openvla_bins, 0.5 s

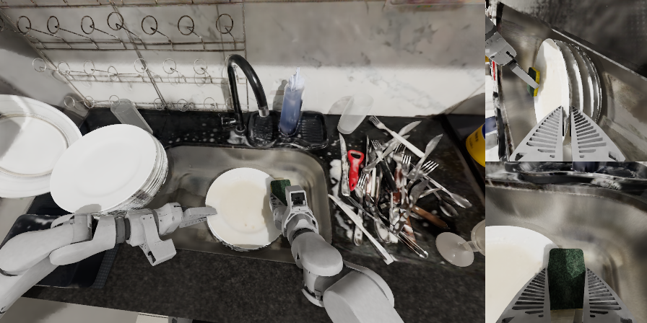R 137 115 675, 0 -24 97, 99 -10 -2, 65. L -100 166 631, 73 2 69, -54 63 56, 12. Camera 717, -6 -50 -87

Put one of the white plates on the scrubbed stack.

128 122 121 128 128 128 126 129 122 117 130 134 125 0
